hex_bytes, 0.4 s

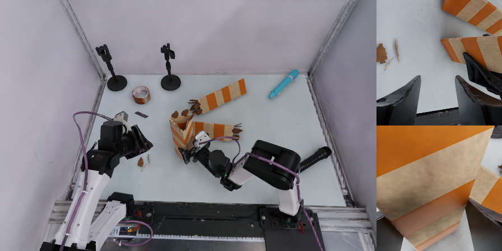R -42 863 457, -66 2 75, 75 0 66, 73. L -197 778 404, 28 68 67, 87 -47 11, 43. Camera 963, -4 85 53, 100 4 0

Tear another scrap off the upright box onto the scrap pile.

8008008008008008003878B3C3947E8D78035717C9
